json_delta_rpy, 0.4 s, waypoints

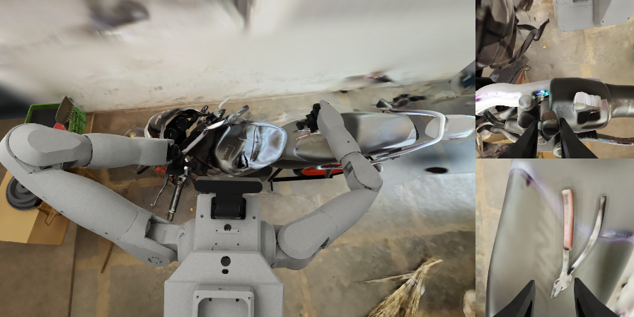R 646 -454 1033, -5 -4 -100, 94 33 -6, 33. L 321 239 1208, -10 -1 -100, -99 13 10, 19. Camera -7 -21 2316, 34 -1 -94, 2 -100 1

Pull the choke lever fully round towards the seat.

{"right": {"position": {"x": 0.4, "y": 0.4, "z": 0.0}, "rotation": {"roll": -0.7, "pitch": 0.3, "yaw": 0.2}, "grip": 0.38}, "left": {"position": {"x": -4.3, "y": -28.8, "z": 0.7}, "rotation": {"roll": 2.3, "pitch": -0.9, "yaw": -1.2}, "grip": 0.00}}
